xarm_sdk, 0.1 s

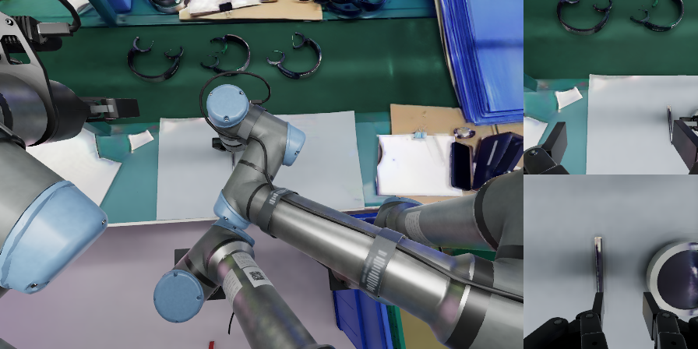R 379 102 99, 3 -1 -100, -2 -100 0, 36. L 373 314 403, 46 0 -89, 1 -100 0, 88. Camera 170 65 789, 18 -4 -98, -6 -100 3
right.set_servo_cartesian([378.6, 101.6, 99.4, 179.7, -1.8, -1.1])
right.set_gripper_position(351)
left.set_servo_cartesian([372.6, 314.0, 403.1, 180.0, -27.3, 0.3])
left.set_gripper_position(850)

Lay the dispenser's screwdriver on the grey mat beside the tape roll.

right.set_servo_cartesian([381.6, 29.4, 115.2, 179.0, -5.2, -5.1])
right.set_gripper_position(347)
left.set_servo_cartesian([372.6, 314.2, 403.0, 180.0, -27.3, 0.3])
left.set_gripper_position(849)
